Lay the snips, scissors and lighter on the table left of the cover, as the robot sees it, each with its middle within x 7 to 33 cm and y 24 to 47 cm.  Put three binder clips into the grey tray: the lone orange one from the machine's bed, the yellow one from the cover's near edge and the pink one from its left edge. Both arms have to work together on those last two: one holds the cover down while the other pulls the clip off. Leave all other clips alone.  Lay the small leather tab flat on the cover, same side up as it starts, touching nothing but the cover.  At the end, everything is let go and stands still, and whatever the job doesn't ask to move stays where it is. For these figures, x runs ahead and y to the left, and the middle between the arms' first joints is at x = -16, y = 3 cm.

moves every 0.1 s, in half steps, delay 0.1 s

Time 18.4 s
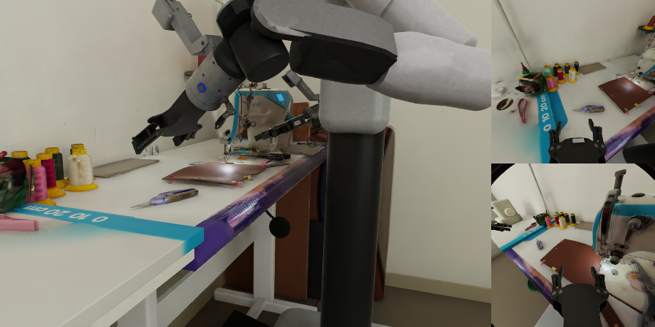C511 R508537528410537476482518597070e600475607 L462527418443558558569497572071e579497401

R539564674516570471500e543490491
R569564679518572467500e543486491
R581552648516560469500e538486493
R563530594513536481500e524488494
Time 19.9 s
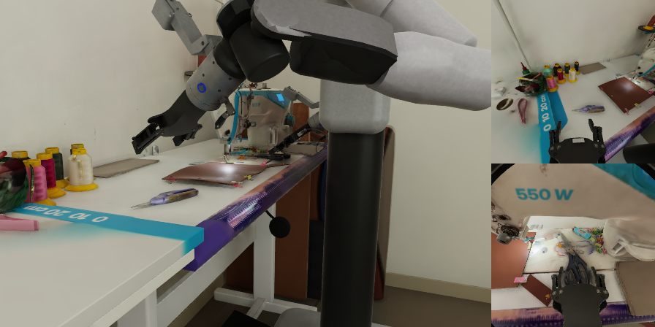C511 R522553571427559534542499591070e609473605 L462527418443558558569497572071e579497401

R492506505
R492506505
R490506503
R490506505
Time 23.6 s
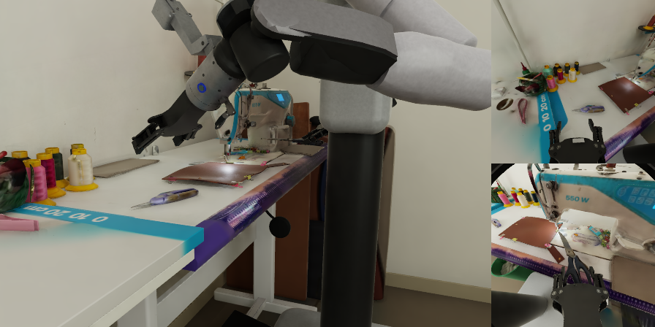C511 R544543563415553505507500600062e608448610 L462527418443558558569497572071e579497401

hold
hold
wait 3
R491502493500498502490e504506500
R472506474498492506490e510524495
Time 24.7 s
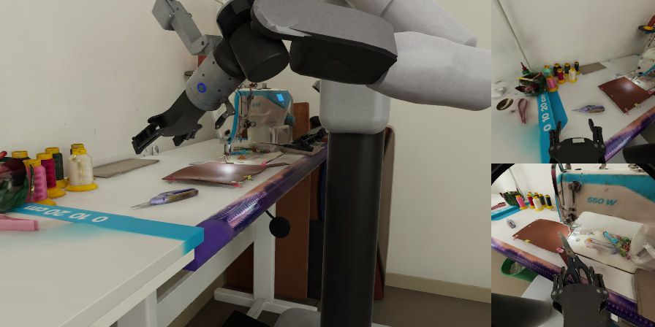C511 R533546550412547493493502600062e611460607 L462527418443558558569497572071e579497401

R354482370494466525490e480622467
R348466363494464525490e457624461
R349452359494462525490e437620459
R359436358496460522490e419606456
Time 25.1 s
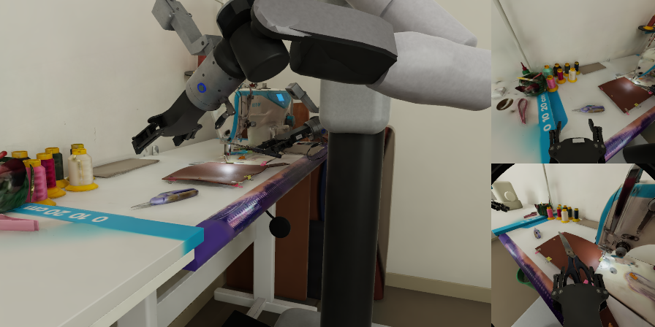C511 R506544522412534468467503594062e606483600 L462527418443558558569497572071e579497401

R376426365497462520490e408590455
R397422375497466518490e407570457
R422428393499470514490e413552462
R446440420499478510490e432532471
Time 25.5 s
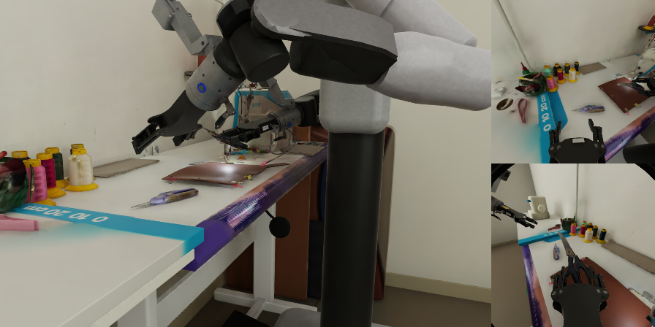C511 R485532495421524444443500582062e590499592 L462527418443558558569497572071e579497401

R467458454498488506490e457518481
R485480481500494504490e481506493
R494494496
hold
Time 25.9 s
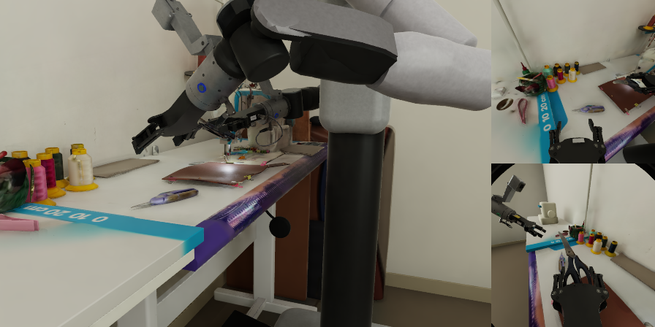C511 R480526487425521438436498577062e582504588 L462527418443558558569497572071e579497401

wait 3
R492506499500502498490e494504494
R471524494504504496490e479514482
R443548486509506491490e459528461
R420564474511508485490e437536440
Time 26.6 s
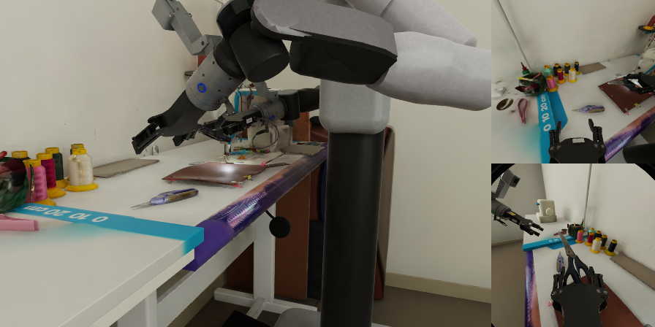C511 R475529486424525440437497578062e579505585 L462527418443558558569497572071e579497401

R405568463513510483490e422536421
R400566451515508481490e413530410
R405558439514508479490e408520400
R419548430512506477490e412508398
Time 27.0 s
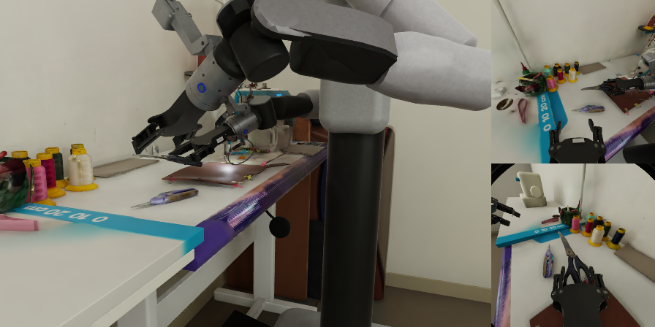C511 R457545479425541448442497581062e564511570 L462527418443558558569497572071e579497401

R436536426510502477490e421498404
R451526431511502481490e434490415
R468514444509500485490e451488431
R485506463505500492490e471490458
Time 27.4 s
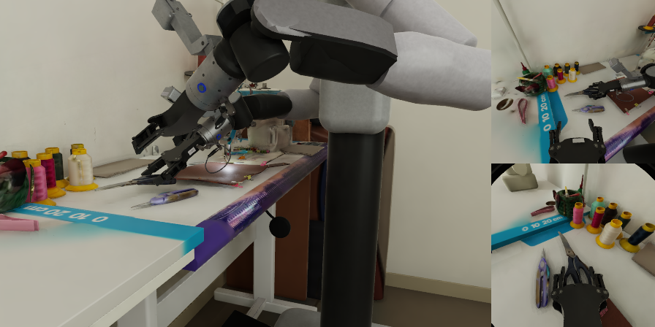C511 R446553465432557454443499582062e550512553 L462527418443558558569497572071e579497401

R493500484e489496483
hold
hold
hold
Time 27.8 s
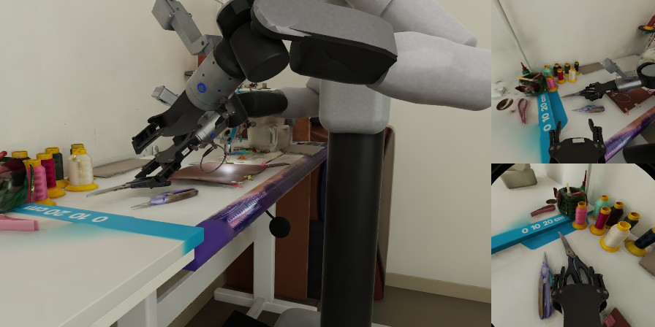C511 R444553462433559455444499583062e547511548 L462527418443558558569497572071e579497401

hold
R502506500
R502510500
R500512500
R502512498
R502512498e491494509
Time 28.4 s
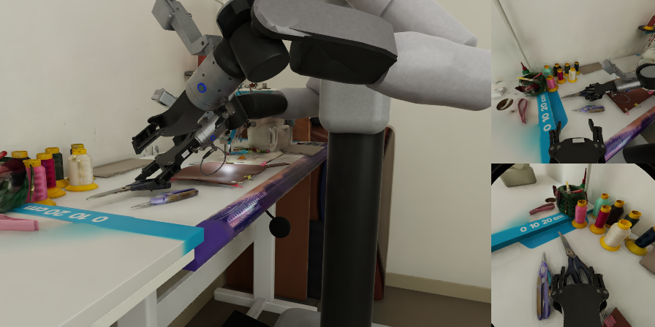C511 R444554463433559455444499583062e547510548 L462527418443558558569497572071e579497401

R504512498e489492511
R498512504
R498512504
R500510502
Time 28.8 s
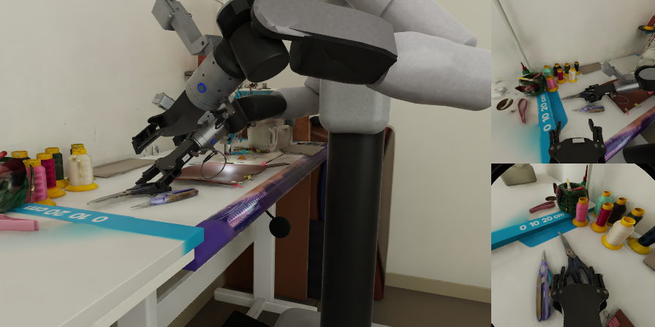C511 R444557462433559455444499583062e545510549 L462527418443558558569497572071e579497401

R502510500
R500500500
R500500500
hold
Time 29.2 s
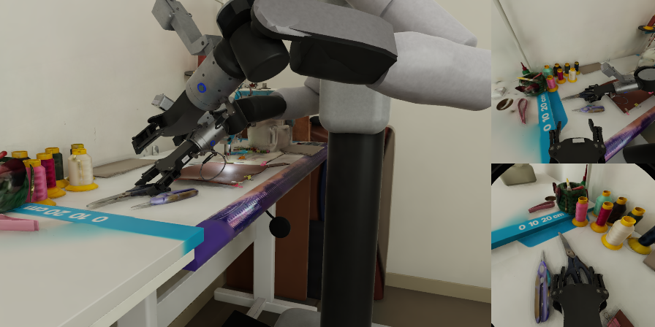C511 R444557462433559455443499582062e545510549 L462527418443558558569497572071e579497401

hold
hold
R500498500498500500514
R500496500498500500510
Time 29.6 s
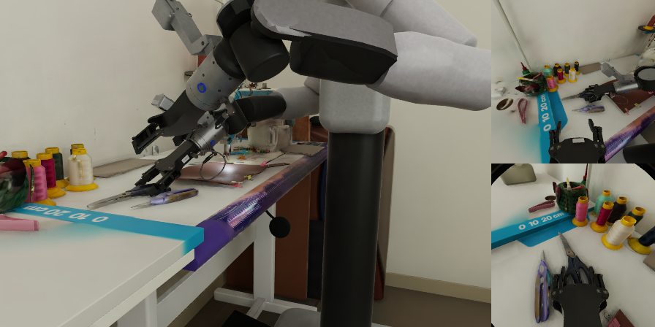C511 R444557462433559455443499582062e545509549 L462527418443558558569497572071e579497401

R500480502500500500508
R500466502
R500442500
R504430500
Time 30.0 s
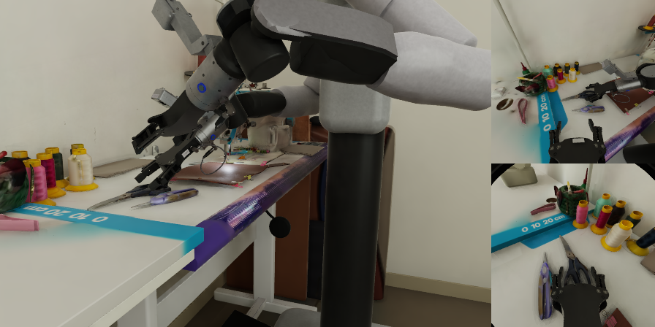C511 R445552462433559455443499582070e545509550 L462527418443558558569497572071e579497401

R500452500e489490515
R498480500e491492513
R498500506
hold
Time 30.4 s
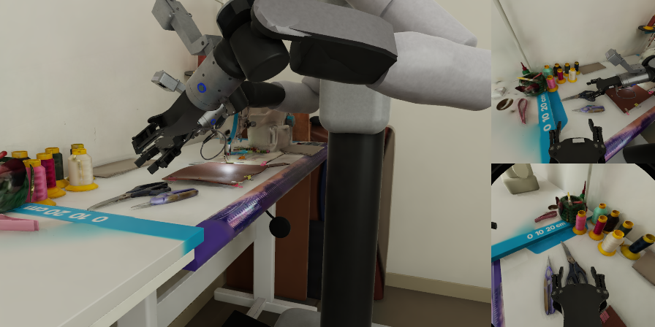C511 R445545462433559455443499582070e544508552 L462527418443558558569497572071e579497401

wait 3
R504500506500500504500e505502512
R512500525501500514500e515500539
R527502546502498526500e527498574
R555506564502496530500e540490603
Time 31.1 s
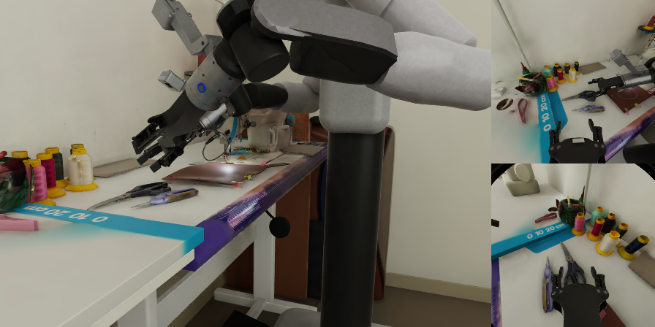C511 R446544465429553454444495582070e546508558 L462527418443558558569497572071e579497401

R588510574498494528500e551478621
R614508576491492521500e561466626
R626508579487494513500e567456617
R622502573484498505500e565454597
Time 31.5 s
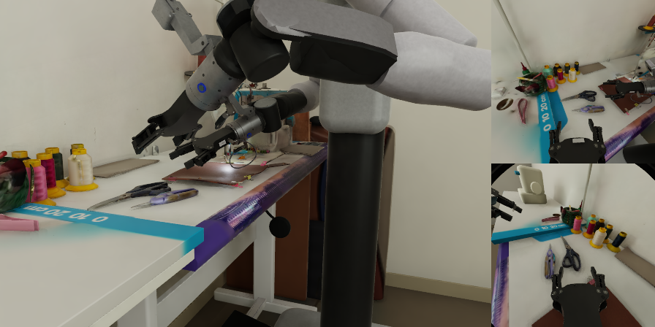C511 R464544478422536449442489581070e555503579 L462527418443558558569497572071e579497401

R601500561488502499500e553458572
R563496539492502499500e535472544
R527496516e515488517
R504500504
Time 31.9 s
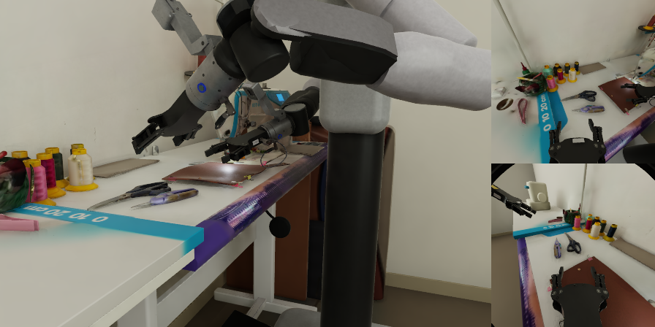C511 R481543488421532447443495582070e565496593 L462527418443558558569497572071e579497401

R500498500
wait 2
R505502514500504502500e508498505
R526512552498514500500e532490520
R555526600498528496500e563478536
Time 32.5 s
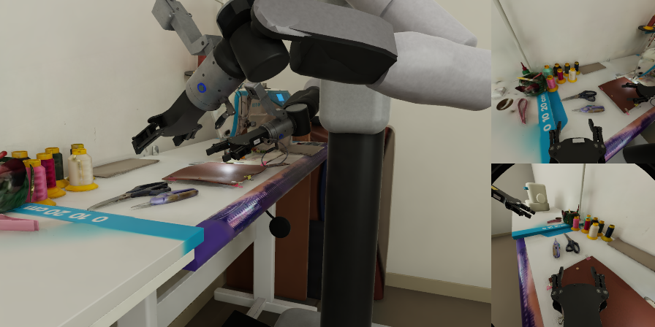C511 R482543491419530449445495584070e568495594 L462527418443558558569497572071e579497401

R588536638498540494500e585464544
R612532656495546490500e598450547
R626528659495546486500e597438543
R623516649497544486500e587434534
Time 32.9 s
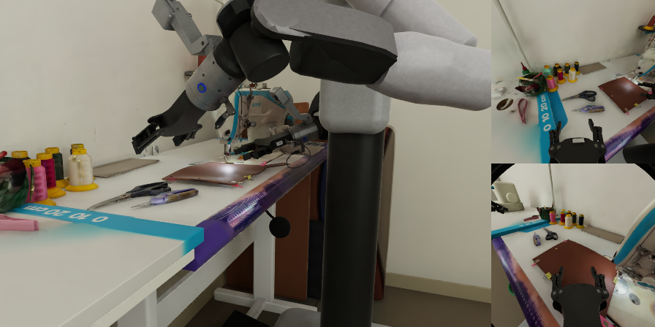C511 R498547520409531474472499596070e582488602 L462527418443558558569497572071e579497401

R607510620499538486500e568442523
R574504573499524490500e541462513
R534502526498510494500e518484505
R510502503
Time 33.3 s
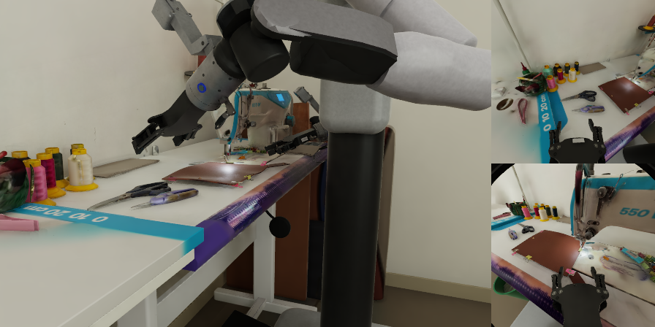C511 R515548540407537494494501600070e594478607 L462527418443558558569497572071e579497401

hold
hold
hold
R485502515502506502500e498506498
R454506554504526502500e489522491
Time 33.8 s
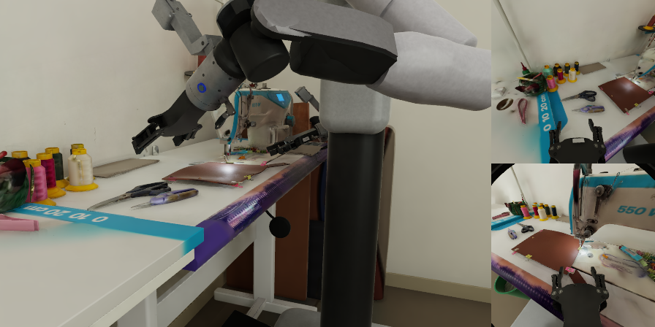C511 R515548542407537496496501600070e594479606 L462527418443558558569497572071e579497401

R423512594504548502500e481540483
R418508608502558502500e476550476
R435506599502556500500e478548476
R461504563500538500500e485534481
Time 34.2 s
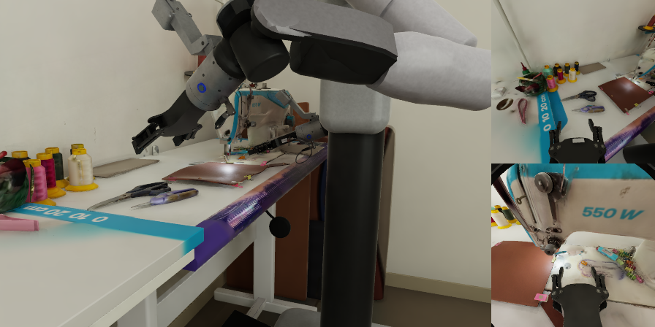C511 R503550561412537528530499595070e591484604 L462527418443558558569497572071e579497401

R484502523498516500500e493516490
R496502504
hold
hold
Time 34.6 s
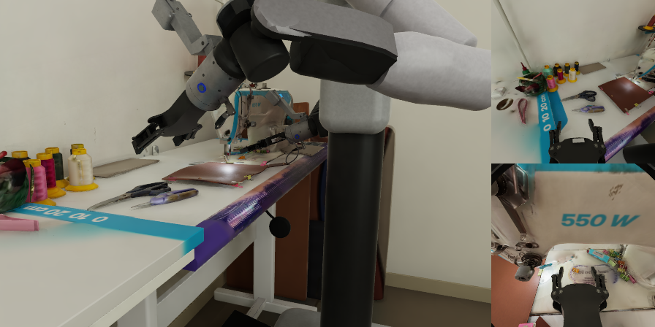C511 R499551566416538538541499591070e590488602 L462527418443558558569497572071e579497401

hold
R498504500500498500464
R494506500500498500464
R494508502500500500476
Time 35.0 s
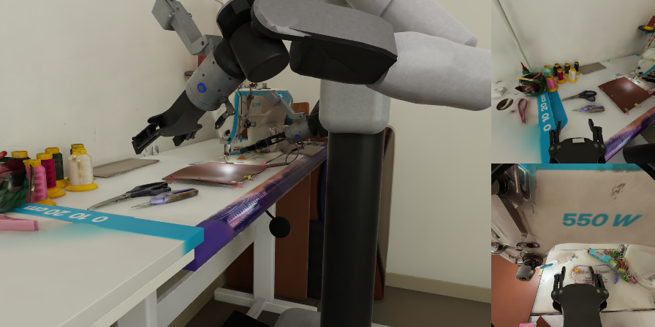C511 R499551566415538537540499592050e590488602 L462527418443558558569497572071e579497401

R492508503500500500494e519512489
R490506501e523512488
R498512504
R498510500500498500500
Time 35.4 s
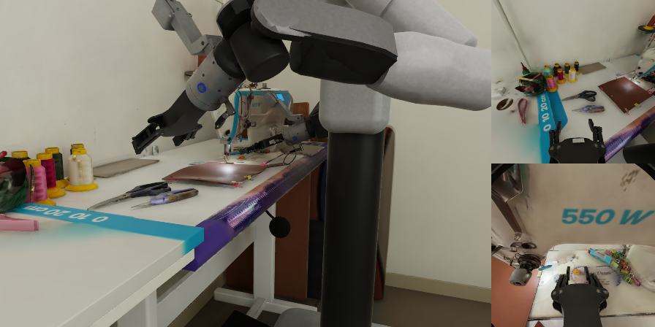C511 R497552566415538537540500592035e592490600 L462527418443558558569497572071e579497401

R496508502
R494508504e515510491
R494508504e519512487
R496510504
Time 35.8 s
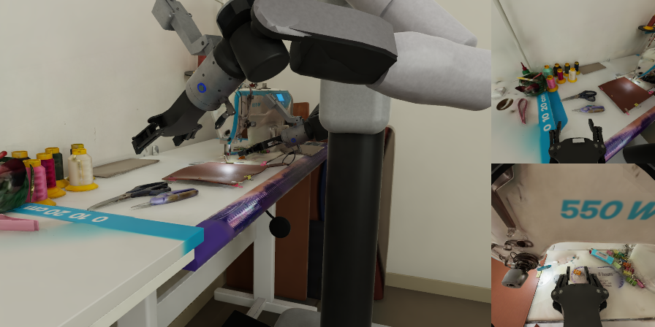C511 R496554567415537536539500592035e593491599 L462527418443558558569497572071e579497401

R496510502
R494508502
R494508502
R492508503e513512487
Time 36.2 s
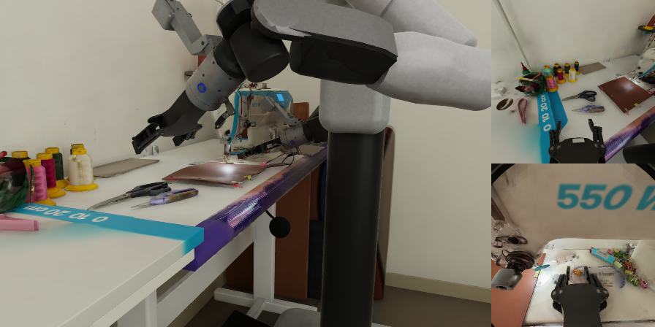C511 R496556567415538536539499592035e595492598 L462527418443558558569497572071e579497401

R492504503e517512487
R500506502
R502504500
hold
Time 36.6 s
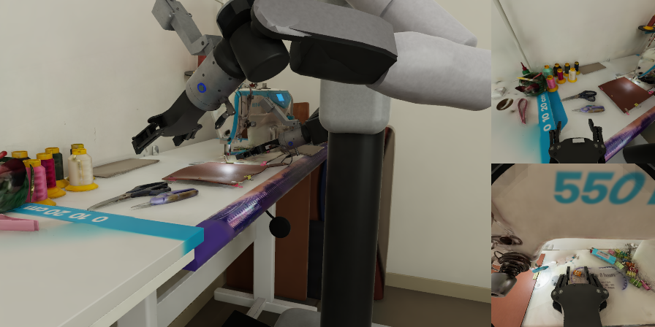C511 R494556568415538537539500592035e596493597 L462527418443558558569497572071e579497401

hold
R500500500502500500465
R500500500502500500465
R500500500500500500478
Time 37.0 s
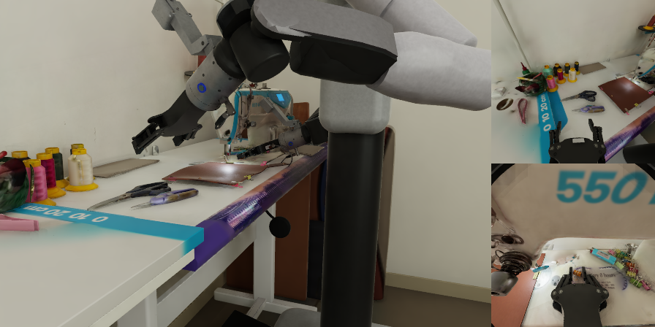C511 R494556567415538537539499592021e596494597 L462527418443558558569497572071e579497401

R500500502500500500481
R500500502500500500481
R500500502500500500481
R504492500
R508482499
R534466496
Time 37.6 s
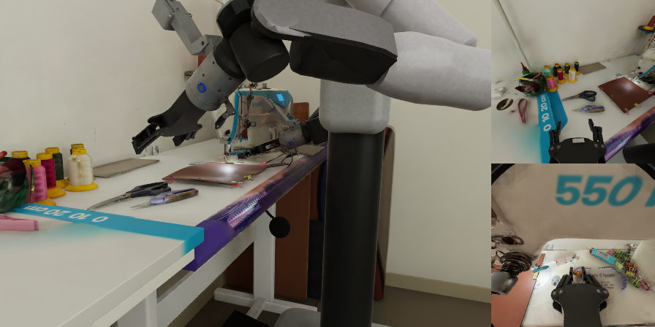C511 R495555568415538537539499592020e597493597 L462527418443558558569497572071e579497401

R556454494
R568456491e549462512
R570456491e551460510
R546476495
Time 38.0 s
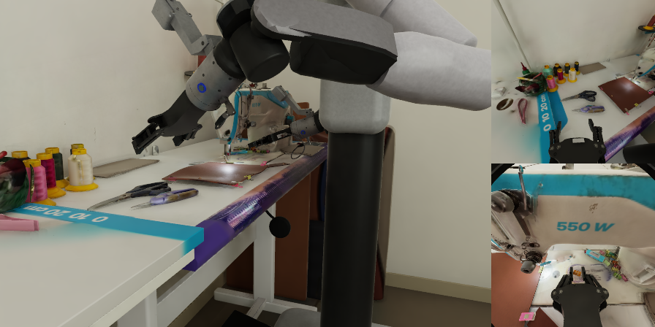C511 R505546567414537537539499592020e603487600 L462527418443558558569497572071e579497401

R518496497
hold
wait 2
R504500502500498500490e502492504
R517508509498490496490e507466518
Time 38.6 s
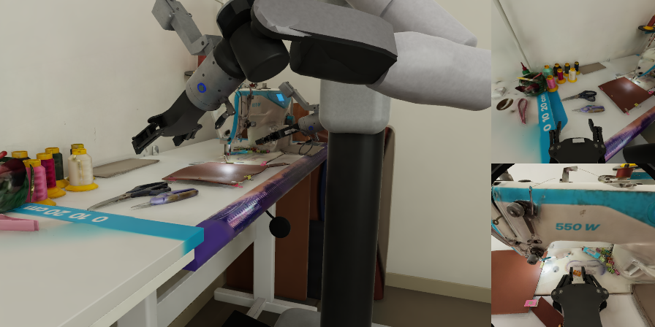C511 R509545566415538536539499592020e607481601 L462527418443558558569497572071e579497401

R534518520497480492490e512428531
R553518534497474490490e515396539
R567510541497470488490e513374537
R574498547499468488490e504362530
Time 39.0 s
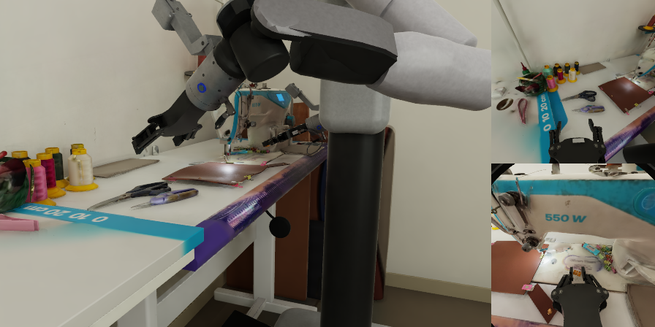C511 R515547570412542522525502597020e608468606 L462527418443558558569497572071e579497401

R573482545499470488490e495362518
R563470543501474490490e490374507
R547468535502480494490e488402501
R532480520502488496490e488440499
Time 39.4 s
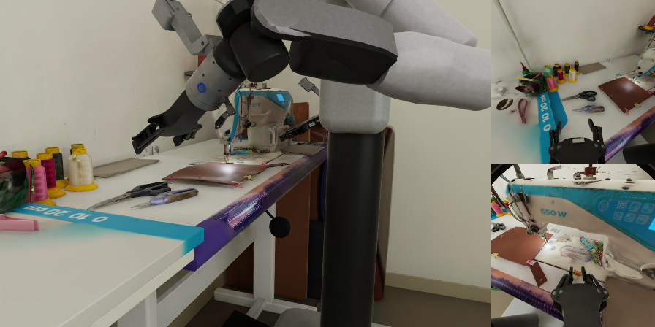C511 R529542578412548501503503600020e608443610 L462527418443558558569497572071e579497401

R515492509e494476498
R504500502
hold
hold
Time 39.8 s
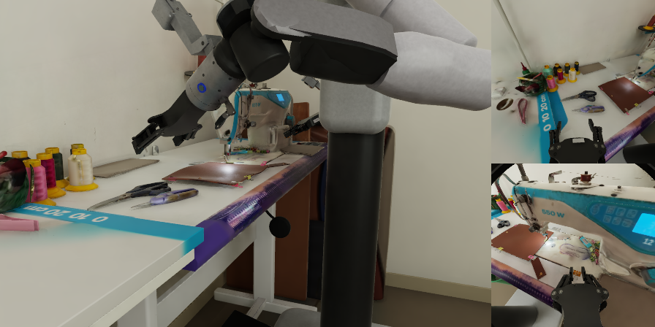C511 R531541579413549500501502600020e607437609 L462527418443558558569497572071e579497401

hold
R504504506500502498490e502498500
R516516529500504494490e504494498
R528528560499506490490e508488495
R541534595501510488490e514484493
R553530620503516490490e519482489
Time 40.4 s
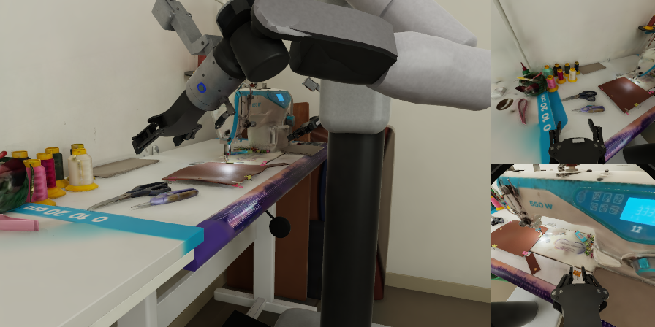C511 R535545587416554502504504600020e608436609 L462527418443558558569497572071e579497401

R560518640504520494490e525482486
R567506648504522496490e529482484
R569490649506524500490e533484482
R569478641508526505490e535490481
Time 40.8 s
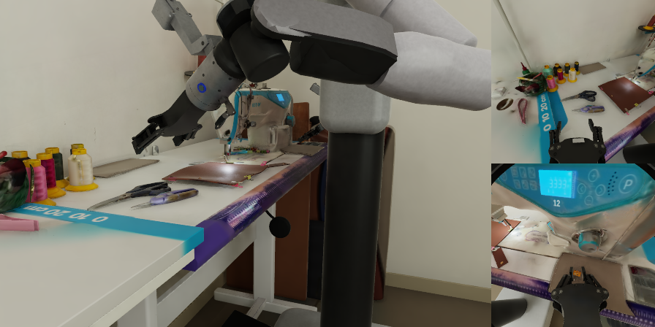C511 R551549617420558516521503598020e613433606 L462527418443558558569497572071e579497401

R565470626509524507490e535496481
R560470602507518508490e531498484
R548472579507514508490e523500486
R529484546504508506490e516502493
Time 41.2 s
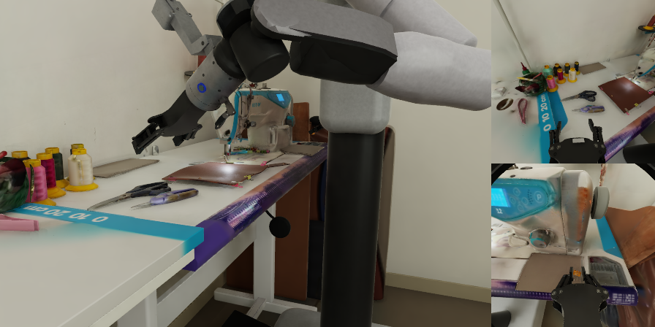C511 R562544636420553528534501594020e618431603 L462527418443558558569497572071e579497401

R511494519e506502496
R502498506
hold
hold
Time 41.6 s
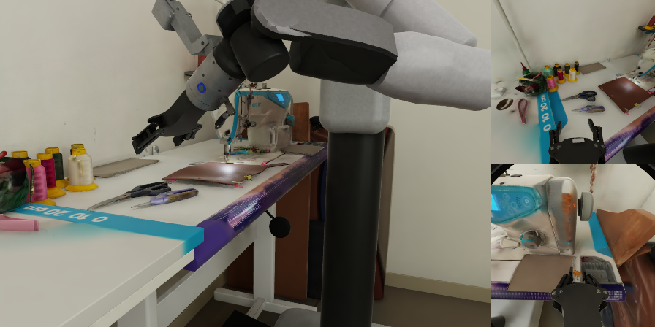C511 R564542640420552530536500593020e619433603 L462527418443558558569497572071e579497401

hold
R503518518500500494490e496508504
R508554558497500480490e487528515
R507574590492500475490e478544522
R496552581495502482490e479540520
R493522541500500494490e489520509
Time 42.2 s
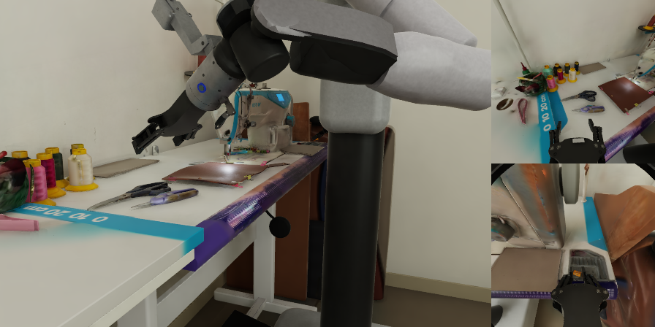C511 R567553652428563528536500593020e617437604 L462527418443558558569497572071e579497401

R493504509
hold
hold
hold
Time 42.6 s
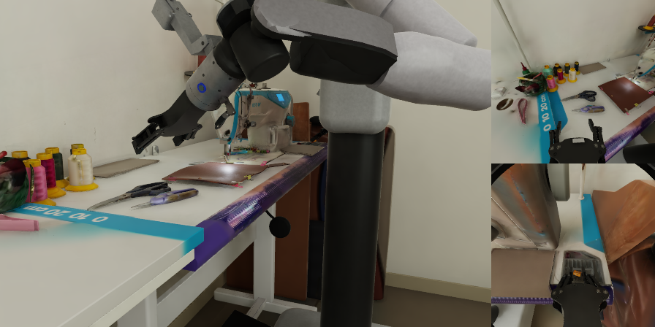C511 R566555655429564528536499593020e616439606 L462527418443558558569497572071e579497401

hold
R500504502500502498490
R500508502
R498510502
R498510502500502502490
R500510502
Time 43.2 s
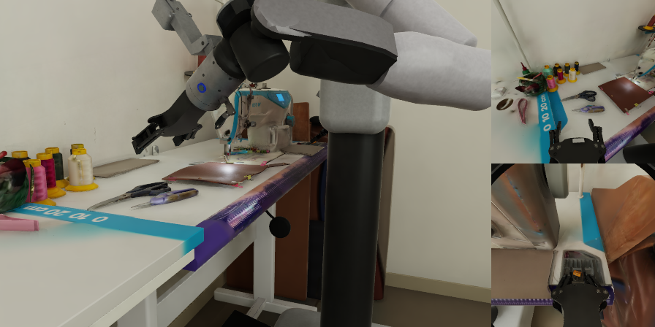C511 R566556655429564529537499593020e616440606 L462527418443558558569497572071e579497401

R500512500
R500510502500502500490
R502508502
R502508502
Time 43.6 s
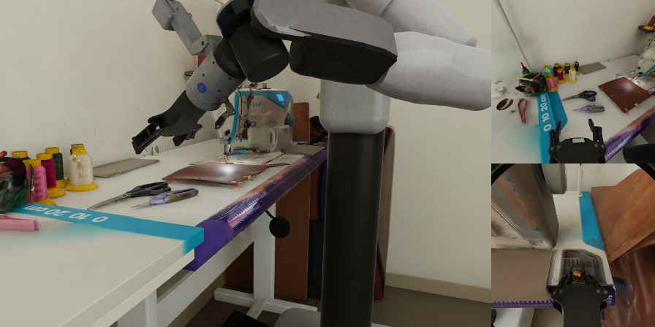C511 R565558656429564530538499592020e615442607 L462527418443558558569497572071e579497401

R502510500
R500510498
R502510500
R504506500
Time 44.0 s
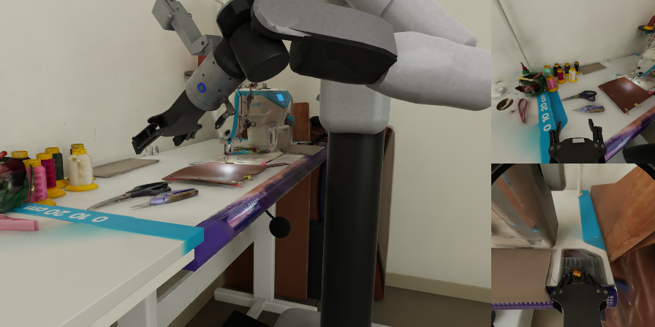C511 R565559656429564530538499592020e614443607 L462527418443558558569497572071e579497401

R504504498
hold
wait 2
R502498500500502500514
R500496500500502500507
